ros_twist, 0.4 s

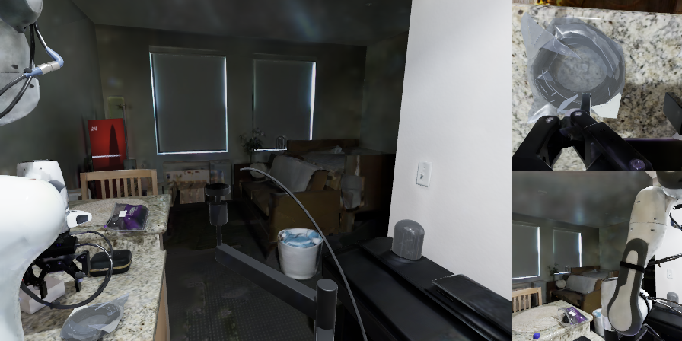R 332 22 120, 0 -1 -100, -2 100 -1, 71. Camera -394 -277 564, 94 -29 -20, -30 -95 0

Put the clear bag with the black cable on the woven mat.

twist: {linear: {x: -0.006, y: -0.001, z: -0.016}, angular: {x: 0.00, y: 0.01, z: 0.01}}
gripper: {position: 0.071}
